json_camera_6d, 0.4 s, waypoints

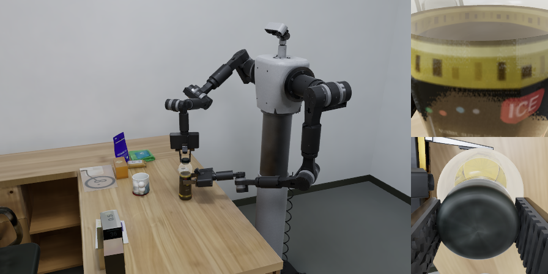R -104 115 1886, 1 94 34, -100 3 -4, 40. L -101 222 1925, -99 10 11, 7 -34 94, 67. Camera 983, 0 -94 -34
{"right": {"position": [-0.104, 0.115, 1.886], "rotation": [0.050, 0.344, -0.938, -0.999, 0.029, -0.043], "gripper": 0.040}, "left": {"position": [-0.101, 0.222, 1.925], "rotation": [-0.134, -0.933, -0.333, 0.072, -0.344, 0.936], "gripper": 0.067}}

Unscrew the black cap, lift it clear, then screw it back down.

{"right": {"position": [-0.107, 0.113, 1.885], "rotation": [0.350, 0.322, -0.880, -0.937, 0.133, -0.324], "gripper": 0.000}, "left": {"position": [-0.100, 0.221, 1.925], "rotation": [-0.131, -0.935, -0.331, 0.073, -0.342, 0.937], "gripper": 0.026}}
